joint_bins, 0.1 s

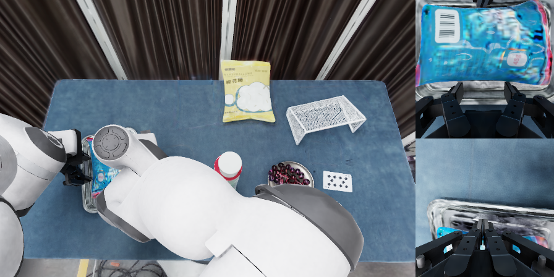R joints 48 39 0 -108 -7 164 83, 473 262 45, 23 19 -96, -93 -24 -27, 1. L joints -1 19 20 -140 -41 150 85, 440 391 38, 4 -21 -98, -97 -26 1, 60. Camera 200 -1 863, 39 3 -92, 3 -100 -2

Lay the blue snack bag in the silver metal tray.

129 128 128 128 128 128 129 1 128 128 128 128 128 128 128 180
